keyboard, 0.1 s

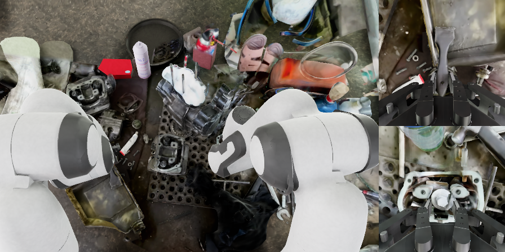R 175 1120 376, 0 100 -1, 8 -1 -100, 37. L -285 1107 339, -1 100 0, -91 -1 -41, 23. Camera 1182, 2 92 40, 100 -2 0

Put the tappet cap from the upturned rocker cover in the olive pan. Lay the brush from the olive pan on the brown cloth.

R> a7 r21 s2 x37 L> a7 r20 s4 x23
